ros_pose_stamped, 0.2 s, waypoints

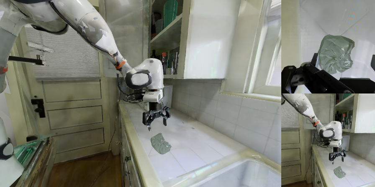R 601 -170 84, 11 -5 -99, 97 -21 12, 89. Camera 289 -475 353, 54 82 -19, 83 -55 1
pose: {position: {x: 0.6011, y: -0.1702, z: 0.0839}, orientation: {x: 0.779, y: 0.624, z: 0.028, w: 0.053}}
gripper: {position: 0.0894}

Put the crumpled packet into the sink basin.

pose: {position: {x: 0.6066, y: -0.1704, z: 0.0820}, orientation: {x: 0.782, y: 0.620, z: 0.045, w: 0.053}}
gripper: {position: 0.0902}
